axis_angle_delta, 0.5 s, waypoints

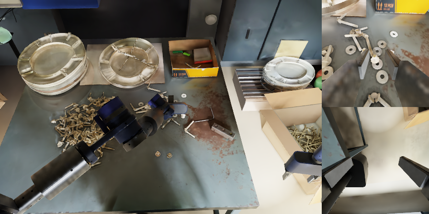R 420 -464 117, 1 1 -100, 1 -100 -1, 90. L 794 81 51, 74 1 -67, 8 -99 8, 29. Camera -71 23 1086, 63 9 -77, 13 -99 0

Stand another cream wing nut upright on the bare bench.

right position: 0.0 0.0 0.0; rotation: 0.51 0.67 0.54 0.1
left position: 0.9 0.2 -0.6; rotation: 0.42 -0.40 -0.82 11.4; gripper: 2.8
